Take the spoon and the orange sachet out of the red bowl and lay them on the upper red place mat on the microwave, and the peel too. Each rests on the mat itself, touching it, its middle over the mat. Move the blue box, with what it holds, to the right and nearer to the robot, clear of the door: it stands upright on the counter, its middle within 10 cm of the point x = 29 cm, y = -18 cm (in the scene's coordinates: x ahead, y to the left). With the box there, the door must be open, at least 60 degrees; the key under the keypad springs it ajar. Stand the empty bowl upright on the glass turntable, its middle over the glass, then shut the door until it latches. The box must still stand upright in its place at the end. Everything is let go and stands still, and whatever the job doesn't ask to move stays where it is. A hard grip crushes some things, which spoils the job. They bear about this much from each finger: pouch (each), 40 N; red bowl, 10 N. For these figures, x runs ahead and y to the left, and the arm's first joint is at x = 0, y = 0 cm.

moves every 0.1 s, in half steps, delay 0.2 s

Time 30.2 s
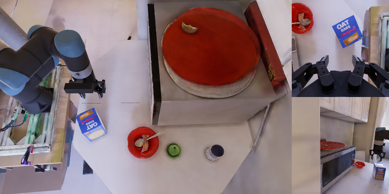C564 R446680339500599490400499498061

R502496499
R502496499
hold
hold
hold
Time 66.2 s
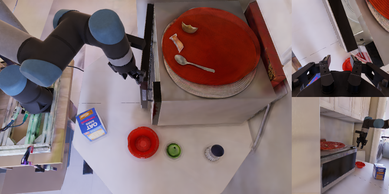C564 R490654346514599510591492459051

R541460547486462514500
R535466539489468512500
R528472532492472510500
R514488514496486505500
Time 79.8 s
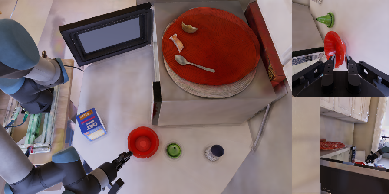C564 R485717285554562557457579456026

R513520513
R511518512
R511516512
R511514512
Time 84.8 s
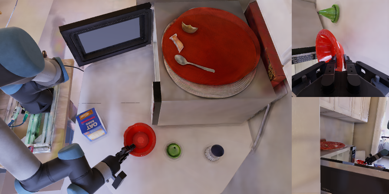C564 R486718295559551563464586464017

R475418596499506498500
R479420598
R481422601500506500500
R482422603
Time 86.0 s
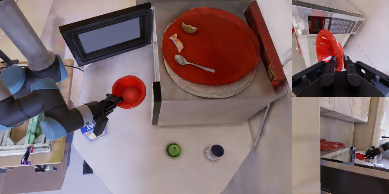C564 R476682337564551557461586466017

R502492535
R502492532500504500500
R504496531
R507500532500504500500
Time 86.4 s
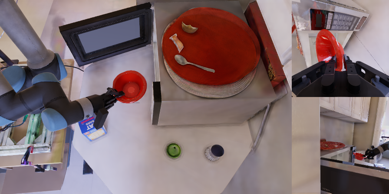C564 R477681342565551556461586467017

R509504532
R509504532500504500500
R510504534500504500500
R509504535
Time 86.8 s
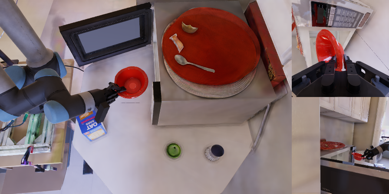C564 R478680348566551555460586468017

R509506535500504500500
R508506531
R508508531500504500500
R510508529500504500500
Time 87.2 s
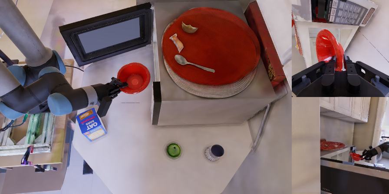C564 R480681353568551553460586468017

R509510532
R509510532501504502500
R509510532501504502500
R509510532
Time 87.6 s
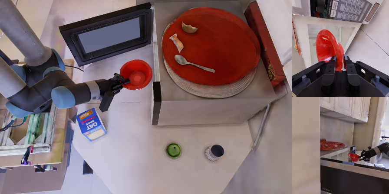C564 R483682358569551551459586469017

R510510529500504500500
R509510528
R510510529500506500500
R508510531
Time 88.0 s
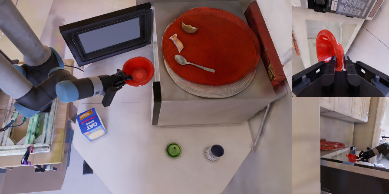C564 R485683364570551550459586470017

R509510532501506502500
R510510529
R509508528
R508506523498502501500
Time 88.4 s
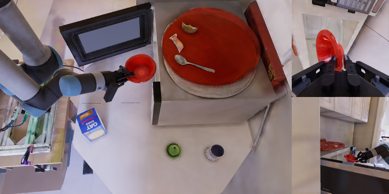C564 R487684369571551548458586472017

R509506521
R509506518500504500500
R508504516
R507502514
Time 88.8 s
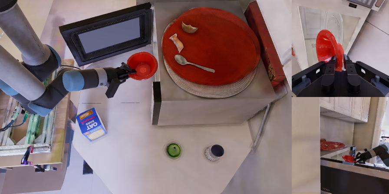C564 R489686373572552547456586472017

R504502514497502499500
R505502511
R505502511
R504504509500502500500
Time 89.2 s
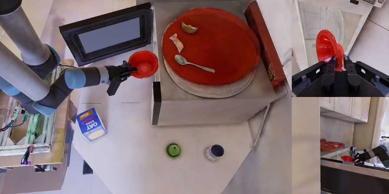C564 R490686376572551546456586473017

R504502509
R504502507
R503502508
R502502506
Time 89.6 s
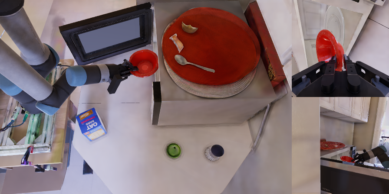C564 R491687378573552545456586473017

R503500505
R503500505500502500500
R503502505
R502502503
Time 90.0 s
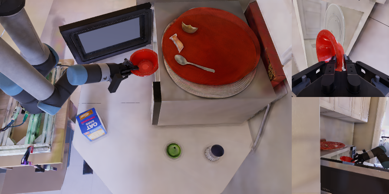C564 R491687379573552545456586473017

R502502503
R502500503
R503500505
R502500503
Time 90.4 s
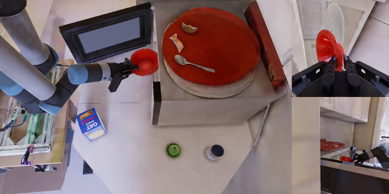C564 R491687380573552545456586473017

R502500503
R502500503500502500500
R503500505
R502500503
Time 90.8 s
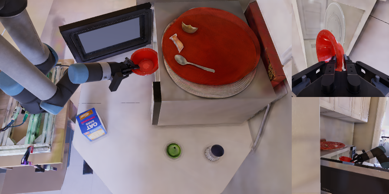C564 R492688381573552544456586474017

hold
hold
hold
hold
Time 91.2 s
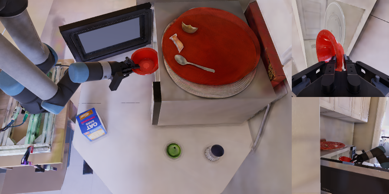C564 R492688382573552544455586474017

R512506499498502501500
R542518506498506504500
R585536516496510508500
R622550532495516511500
R640560551494518509500
R641564572496522505500
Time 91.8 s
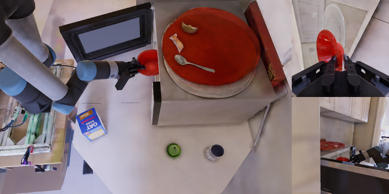C564 R502692383574555540452584474017

R627562586499520503500
R598552584502518499500
R560534561502512499500
R525516531502506499500
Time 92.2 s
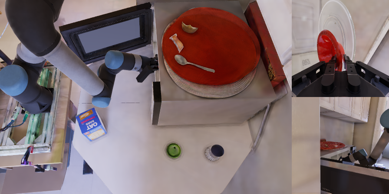C564 R526703396576558529446582479017

R506504508
hold
hold
hold
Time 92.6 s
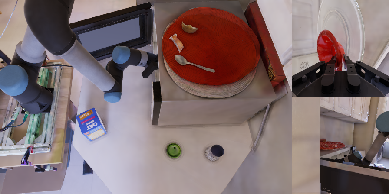C564 R532706401578557526446582482017

R500502500500500500514
R500502500500500500514
R500500500500500500513
hold
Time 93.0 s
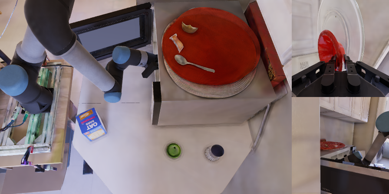C564 R532706401578557526446582482024

hold
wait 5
R481484493
R461470485
R431448476
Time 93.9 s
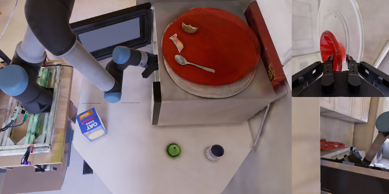C564 R531706401578557526446582482030

R416438471
R405424476495498503500
R407422483492498506500
R414416504483496514500
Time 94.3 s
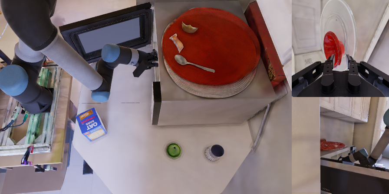C564 R519697397577558526445582482030

R420416520477494520500
R427412534471492524500
R431414536469490525500
R436414540467490527500
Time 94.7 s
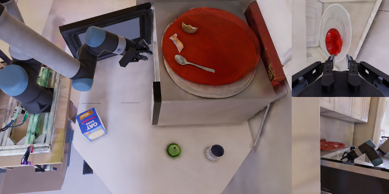C564 R506684398572565523440575474030

R436414540467490527500
R436414540469492525500
R436414540469492525500
R437412542469490525500
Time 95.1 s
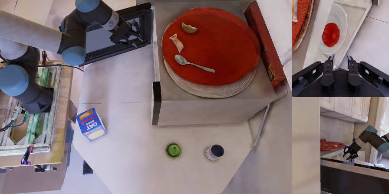C564 R492667405557582510429554455030

R436414540469490525500
R437414539469490525500
R439416538472492526500
R450430533476492521500
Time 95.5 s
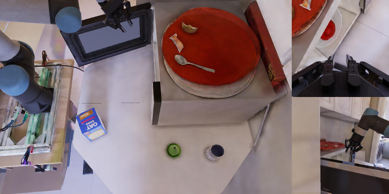C564 R480652413542591496425532442030

R460446526481494518500
R478474514489496509500
R492488506
hold
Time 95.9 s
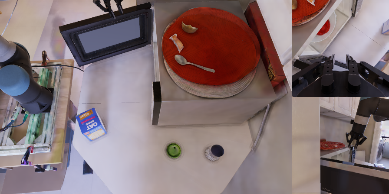C564 R472640418530594484425513435030

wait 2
R489518548497494509500
R455560650491478530500
R410598737485466546500
R425574677489474534500
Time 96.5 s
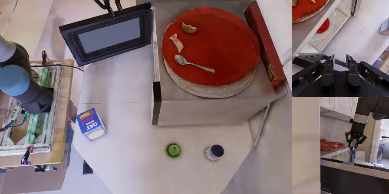C564 R470641423526595483426508433030

R436552617490484521500
R473520542494494509500
R479516533494494506500
hold
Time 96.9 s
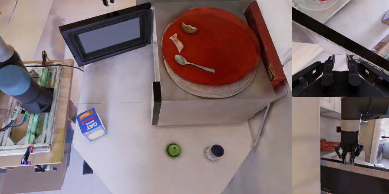C564 R457653453510597479437490423030

hold
hold
hold
R500514500500502500540
R500526500500502500540
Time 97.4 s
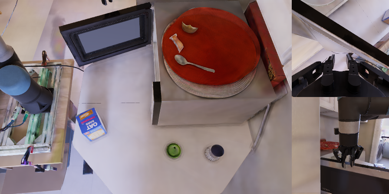C564 R456654455509597477438488422030

R500536500500502500540
R500536500500500500540
R500538500500502500528
R502538499501502502516
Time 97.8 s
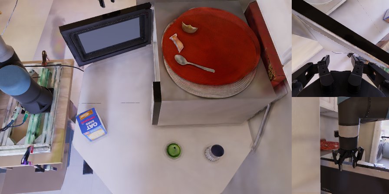C564 R456658455509597477437488423063

R502538499
R502528499
R504518488498498501500
R506510477499496498500
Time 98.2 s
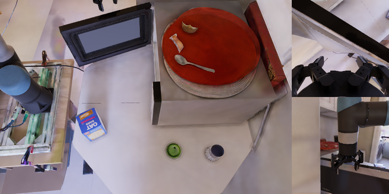C564 R456664455509597478437488423084

R510508467499494498500
R510506467501494497500
R511504466500492500500
R510504465502492499500
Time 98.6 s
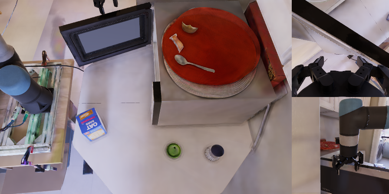C564 R458665451510597478439489422084

R510502465502492499500
R508502466501494497500
R506502477
R509500477500494500500
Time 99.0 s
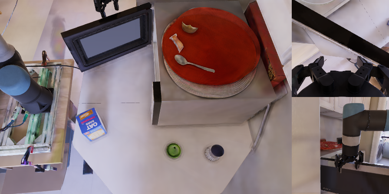C564 R459666445512597479443489419084

R512500475502492499500
R515498468502488499500
R515498468501488497500
R515498468502488499500
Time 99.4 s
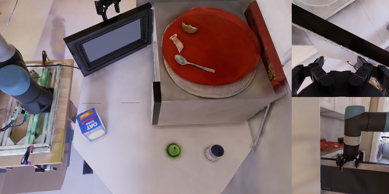C564 R461667441513597480446490416084

R514498467502488499500
R514498467502488499500
R511498473499490498500
R514498474501492497500
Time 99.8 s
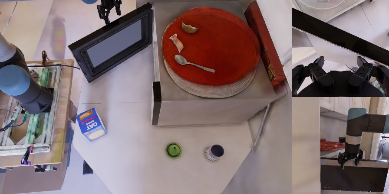C564 R464666436515597482453491412084

R517498475502490499500
R522498471502488499500
R520500472502488499500
R520500472501488497500
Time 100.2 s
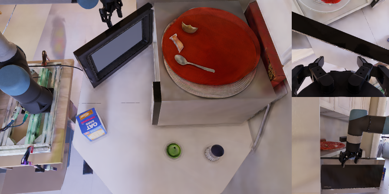C564 R466666432517597483458492410084

R520498472502488499500
R520498472502488499500
R516498477502492499500
R517500479502490499500
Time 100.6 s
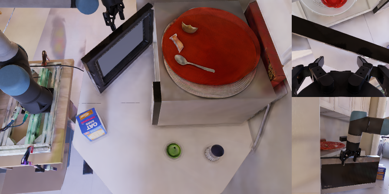C564 R471666427519597485466493406084

R521498481500490500500
R525498476502488499500
R526498478502488499500
R526500478502488499500
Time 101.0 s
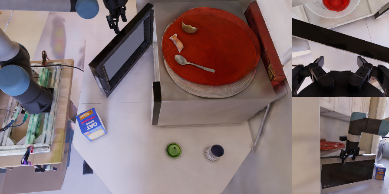C564 R474666423520597487472493404084

R527500480502488499500
R527500480502488499500
R522500483502490499500
R522502483500490500500
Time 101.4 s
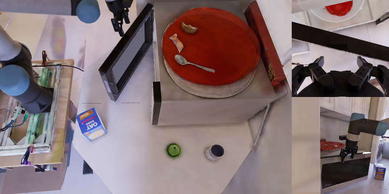C564 R479666419522597490479495402084

R526502485500490500500
R531502485500488500500
R532502486502488499500
R532500486502488499500
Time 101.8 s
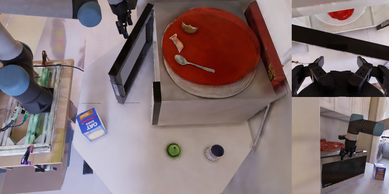C564 R483666417523597492486495401084

R533500485502488499500
R532498486502490499500
R528500488502492499500
R526498492503492501500
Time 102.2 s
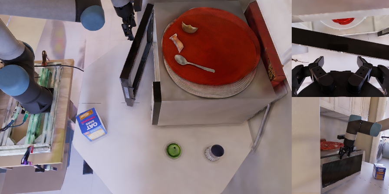C564 R489666414524597494494496400084

R524500493501492502500
R523498495500492500500
R521500496500494500500
R521498496502494499500
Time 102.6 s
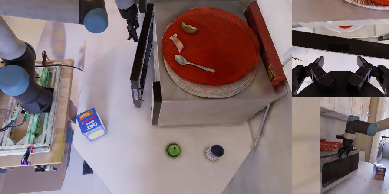C564 R492666413523597497498497400084

R519500497502494499500
R517500496502494499500
R515500497
R517498496500496500500
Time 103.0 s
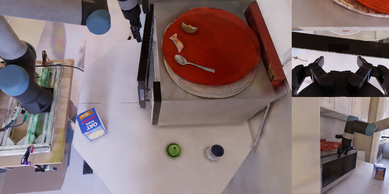C564 R496666412524597498503497400084

R514500496
R512500497500496500500
R511500498
R511500498500496500500
